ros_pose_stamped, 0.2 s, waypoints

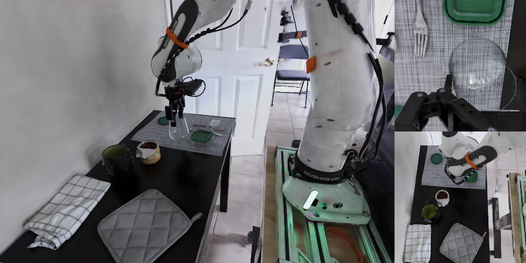R 512 -209 102, -2 2 -100, 2 100 2, 73. Camera 165 511 541, 29 -80 -53, -95 -31 -4
pose: {position: {x: 0.5119, y: -0.2094, z: 0.1024}, orientation: {x: -0.009, y: -1.000, z: -0.008, w: 0.009}}
gripper: {position: 0.0732}

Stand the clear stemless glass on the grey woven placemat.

pose: {position: {x: 0.5189, y: -0.2158, z: 0.0967}, orientation: {x: -0.009, y: -1.000, z: 0.001, w: 0.000}}
gripper: {position: 0.0336}
